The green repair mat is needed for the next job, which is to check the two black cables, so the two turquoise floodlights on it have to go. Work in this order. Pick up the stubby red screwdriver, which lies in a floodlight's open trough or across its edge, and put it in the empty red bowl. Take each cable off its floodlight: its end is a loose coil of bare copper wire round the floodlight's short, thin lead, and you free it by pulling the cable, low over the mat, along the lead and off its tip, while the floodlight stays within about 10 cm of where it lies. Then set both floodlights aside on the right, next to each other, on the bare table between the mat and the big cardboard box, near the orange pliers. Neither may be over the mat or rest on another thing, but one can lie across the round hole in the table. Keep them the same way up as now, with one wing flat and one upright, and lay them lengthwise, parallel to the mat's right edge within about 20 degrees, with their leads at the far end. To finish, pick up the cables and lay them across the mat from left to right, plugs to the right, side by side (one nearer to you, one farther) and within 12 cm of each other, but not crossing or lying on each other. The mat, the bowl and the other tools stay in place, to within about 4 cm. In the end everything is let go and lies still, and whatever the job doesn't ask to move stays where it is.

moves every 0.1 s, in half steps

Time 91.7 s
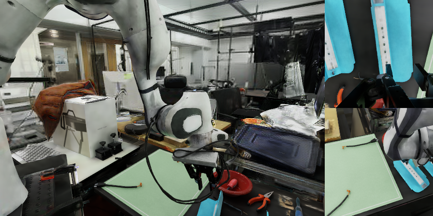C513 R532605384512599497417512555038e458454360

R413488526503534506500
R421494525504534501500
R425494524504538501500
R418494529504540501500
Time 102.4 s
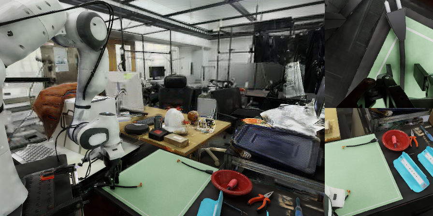C513 R439634430501600500521499598038e427466409

hold
hold
hold
R500502500500500500462
R500504500500500500462
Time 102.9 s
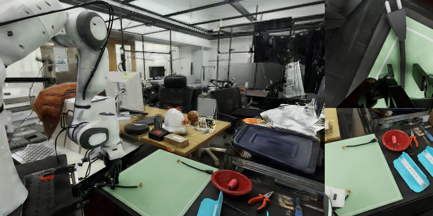C513 R439634430501600500521499598030e427466409

R500504500500500500465
R500504500500500500476
R500504500500500500487
R500504500500500500493
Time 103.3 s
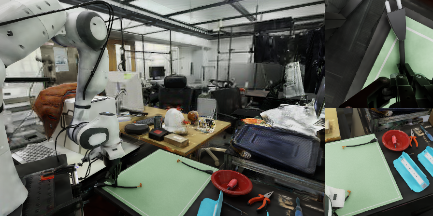C513 R439634430501600500521499598007e427466409

R506480501500490500493
R514458502500480500493
R525452504500464500493
R535454503498452500493
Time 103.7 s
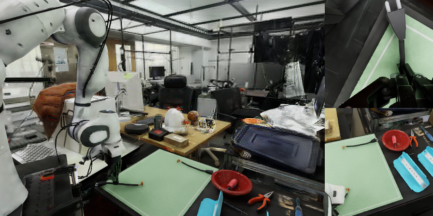C513 R441630431502600502513498599007e427463408

R540460500496444501493
R542468495496440503493
R540474496496440503493
R540478496496440503493
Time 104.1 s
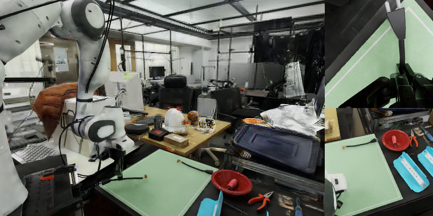C513 R446626432502600502486499599007e427459405

R542480497496440503493
R544482499496438503493
R547486503498438502493
R549488504498438502493
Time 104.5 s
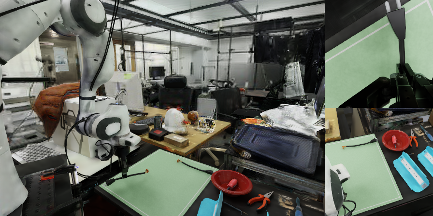C513 R451623432501600502459499591007e430457402

R551494504498438502493
R551496502496438501493
R549498504496438501493
R549500504496438501493
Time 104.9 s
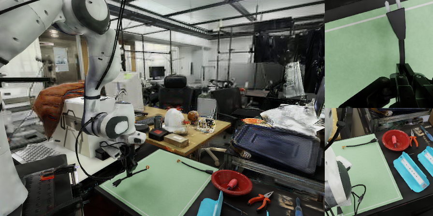C513 R457622433501600502435499576007e435457399

R550502506498438500493
R552502506498438500493
R550504506498438502493
R548506507498440502493
